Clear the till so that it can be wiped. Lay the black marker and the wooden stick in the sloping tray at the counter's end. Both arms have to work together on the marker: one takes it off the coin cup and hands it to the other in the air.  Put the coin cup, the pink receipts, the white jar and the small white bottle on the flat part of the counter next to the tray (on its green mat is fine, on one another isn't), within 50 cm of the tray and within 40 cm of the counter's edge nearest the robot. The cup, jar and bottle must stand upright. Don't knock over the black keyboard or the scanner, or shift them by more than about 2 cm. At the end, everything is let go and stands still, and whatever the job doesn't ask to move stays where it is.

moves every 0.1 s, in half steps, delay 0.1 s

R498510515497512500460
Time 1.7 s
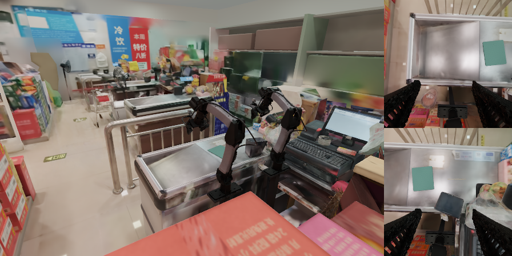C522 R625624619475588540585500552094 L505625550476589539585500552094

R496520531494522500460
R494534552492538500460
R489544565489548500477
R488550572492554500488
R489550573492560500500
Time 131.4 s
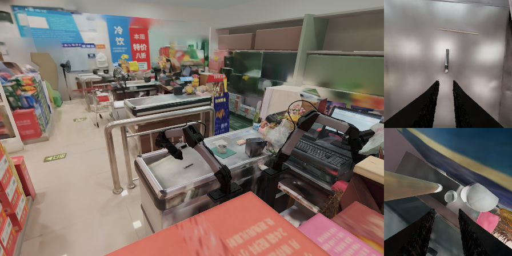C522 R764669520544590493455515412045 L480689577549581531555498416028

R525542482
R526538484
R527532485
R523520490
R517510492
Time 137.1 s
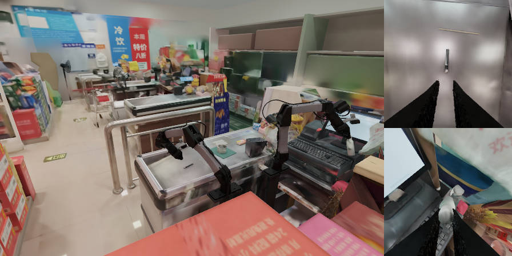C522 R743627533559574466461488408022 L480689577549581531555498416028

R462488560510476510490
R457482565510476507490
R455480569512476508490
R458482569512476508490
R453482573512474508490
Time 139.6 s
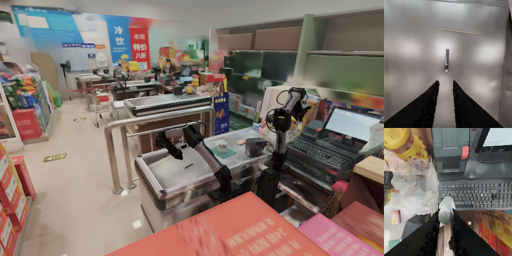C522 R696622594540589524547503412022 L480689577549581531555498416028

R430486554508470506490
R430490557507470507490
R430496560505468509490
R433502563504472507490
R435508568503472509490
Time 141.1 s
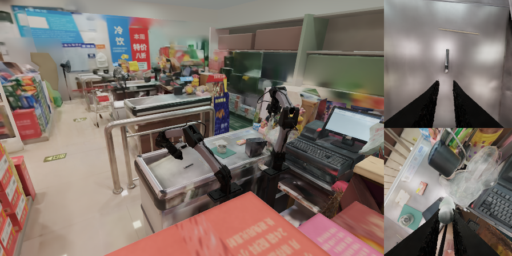C522 R656624624513589543588510453022 L480689577549581531555498416028

R449520569506488500490
R444522569506486500490
R432528571506482500490
R450524560506488500490
R450528558506490500490
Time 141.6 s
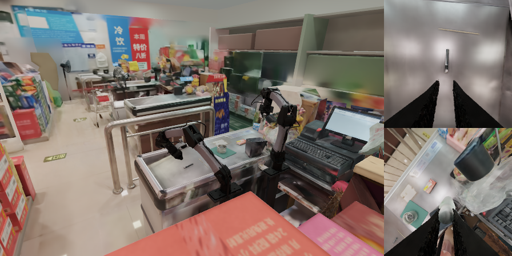C522 R644628633507589545593510465022 L480689577549581531555498416028

R444536555503490500490
R430546560501486499490
R447542552500490500490
R449544548501490499490
R445546546503490500490
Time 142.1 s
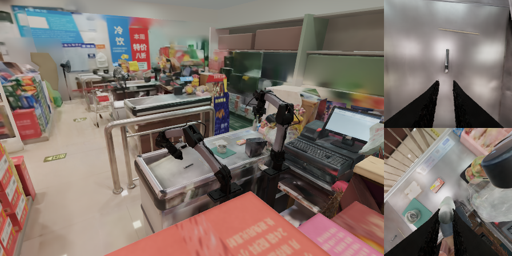C522 R633633639503589545596510474022 L480689577549581531555498416028

R429554547501486499490
R440550545500488500490
R442554543501490499490
R440556542501490499490
R428562540501486499490
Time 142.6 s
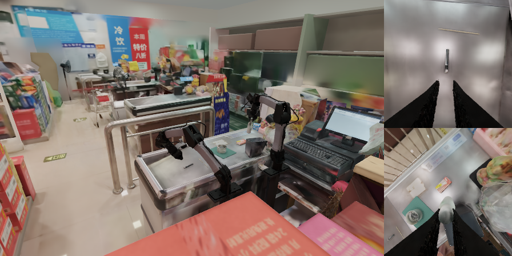C522 R622641644499590544598509483022 L480689577549581531555498416028

R441556536500488500490
R445560535501490499490
R442562535501490499490
R431572534501486499490
R444562531500490497490
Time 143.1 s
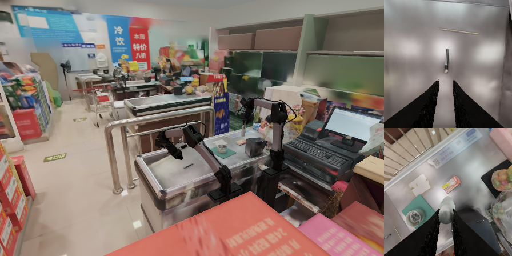C522 R612648647497590544599508491022 L480689577549581531555498416028

R448566526500490497490
R448566526501490499490
R444572525501488499490
R455564522500490497490
R464558520500492497490
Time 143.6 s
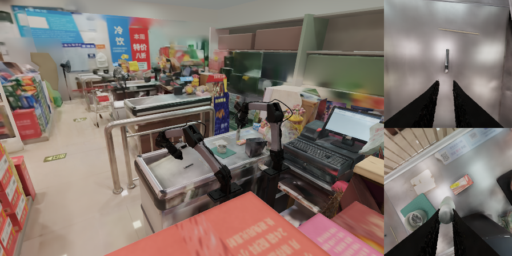C522 R601659649494590542600507499022 L480689577549581531555498416028

R471552519501494499490
R474554516501494499490
R475554515500494497490
R478550515500494497490
R483542514
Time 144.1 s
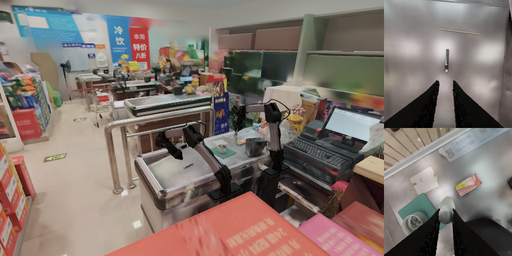C522 R597666649493591542600507502022 L480689577549581531555498416028

R487540512
R491542511
R493546510
R493548510
R493542510
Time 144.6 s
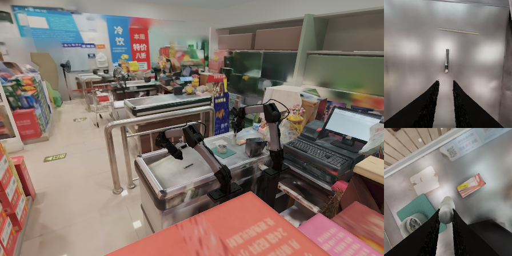C522 R595669650492590542600507503022 L480689577549581531555498416028

R493534510
R494528511
R495526510
R494526508
R496528507
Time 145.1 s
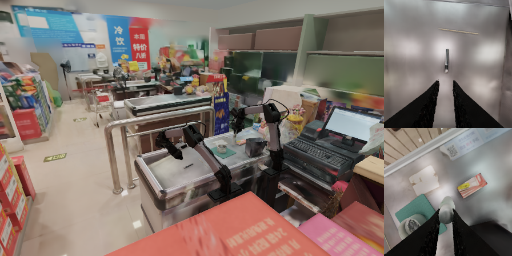C522 R595671650492590542600507503022 L480689577549581531555498416028

R497524506
R498516504
R500504503
hold
hold
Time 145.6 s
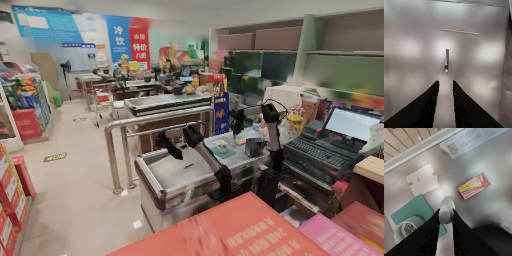C522 R594674651493591542600506504022 L480689577549581531555498416028

hold
hold
R501498499500500500529
R501496499500500500529
R500486497500500500521
